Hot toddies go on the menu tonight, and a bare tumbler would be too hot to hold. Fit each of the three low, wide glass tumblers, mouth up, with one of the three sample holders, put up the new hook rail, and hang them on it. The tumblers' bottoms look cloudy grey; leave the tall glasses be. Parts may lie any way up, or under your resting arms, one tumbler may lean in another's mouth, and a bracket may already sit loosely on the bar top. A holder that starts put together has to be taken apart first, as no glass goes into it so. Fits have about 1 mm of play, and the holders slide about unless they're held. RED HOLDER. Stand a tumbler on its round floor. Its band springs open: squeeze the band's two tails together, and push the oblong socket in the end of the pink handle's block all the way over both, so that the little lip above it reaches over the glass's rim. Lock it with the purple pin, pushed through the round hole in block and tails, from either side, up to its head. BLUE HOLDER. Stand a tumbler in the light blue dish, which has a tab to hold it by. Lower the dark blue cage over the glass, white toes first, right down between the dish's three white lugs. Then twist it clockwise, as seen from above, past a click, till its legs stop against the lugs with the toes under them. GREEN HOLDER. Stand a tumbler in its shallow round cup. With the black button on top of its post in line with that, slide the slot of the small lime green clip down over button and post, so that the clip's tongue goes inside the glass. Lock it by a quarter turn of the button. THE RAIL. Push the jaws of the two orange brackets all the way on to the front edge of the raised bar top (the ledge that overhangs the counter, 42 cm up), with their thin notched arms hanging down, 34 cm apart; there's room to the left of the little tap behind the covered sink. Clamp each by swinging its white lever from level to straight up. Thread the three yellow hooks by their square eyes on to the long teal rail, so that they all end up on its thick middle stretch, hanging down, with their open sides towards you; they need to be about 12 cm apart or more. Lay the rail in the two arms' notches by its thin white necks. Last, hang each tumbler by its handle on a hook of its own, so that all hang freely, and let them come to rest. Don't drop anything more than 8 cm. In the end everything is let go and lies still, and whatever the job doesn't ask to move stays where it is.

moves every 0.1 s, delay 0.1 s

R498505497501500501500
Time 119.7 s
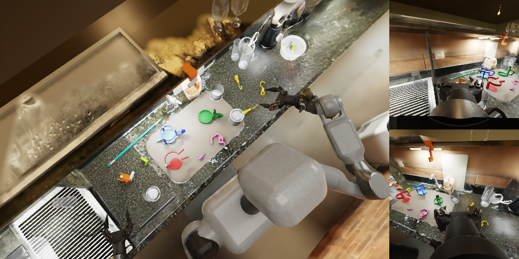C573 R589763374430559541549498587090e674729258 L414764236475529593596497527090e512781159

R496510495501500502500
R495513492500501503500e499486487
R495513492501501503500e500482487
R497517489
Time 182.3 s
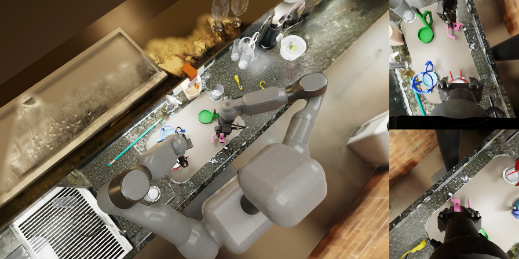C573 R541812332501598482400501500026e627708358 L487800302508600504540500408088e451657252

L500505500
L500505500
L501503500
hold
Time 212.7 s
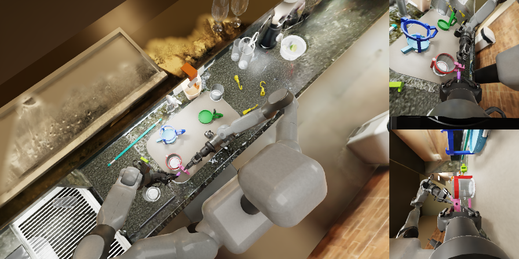C573 R488800283425499433501600498026e611743357 L480802277564576513570449449014e423687202

L503500505
L503500505e501494509
L502499503e501494507
L501499503
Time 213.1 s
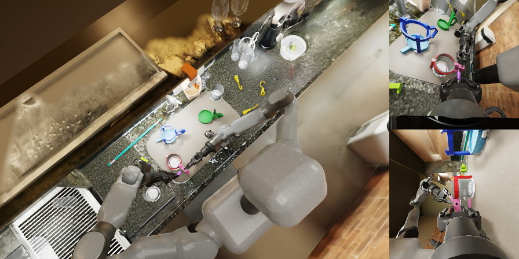C573 R488800283425499434501600497026e611743357 L481802278564576512570449450013e423686204

L501499502
L500499502
L500499502
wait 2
L502500504
L505500507
L504500506
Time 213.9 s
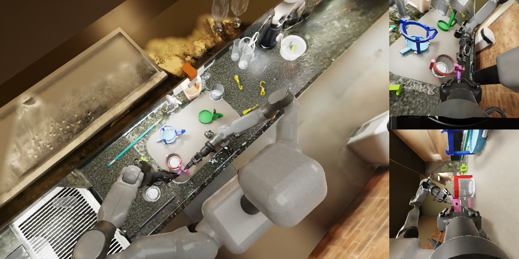C573 R488800283425499434501600497026e611743357 L482802280564575513570449449013e423686205

L503500505
L503499505
L503499506
L503499505e501495508
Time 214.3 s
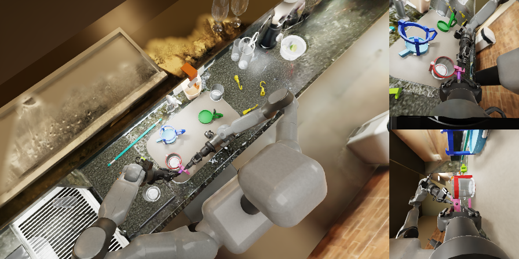C573 R488800283425499434501600498026e611743357 L482802281564576512570449449013e423685208

L503499505e501495509
R500499498 L504499506
R500499498 L505499508
R499499498 L506498509
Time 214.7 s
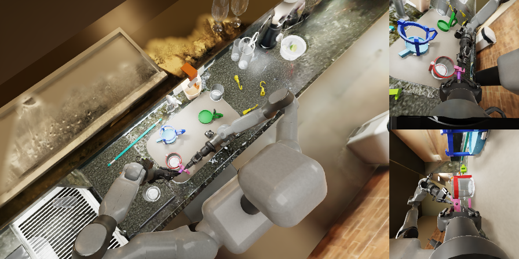C573 R488801284425499434501600498026e612743357 L483802282564576512570449450013e424684210

R499499497 L506498508
R499499496 L505498507
R499498496 L505497506
R499498495 L505497506
R499498495 L505497506
R499498495 L505497506
R499498495 L505497506
R499498495 L505497506
R499498495 L505497506
R499498495 L505497506
R499498495 L505497506
R499498495 L505497506
R499498495 L505497506
R499498495 L505497506
R499498495500500500514 L502497502502500498514
R499498495500500500514 L499497499502500498510
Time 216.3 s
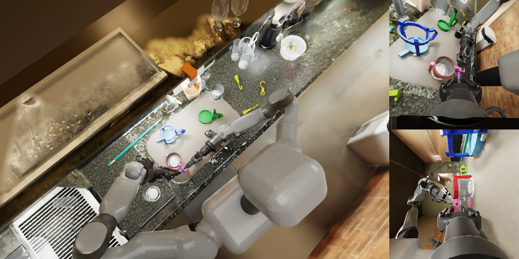C573 R488801284425499434501600498027e612743357 L483802283564576512570449449015e424684211

R500498496500499500512 L499498498501500499507
L498501496
R503501504 L496496496
R506501507 L492492496
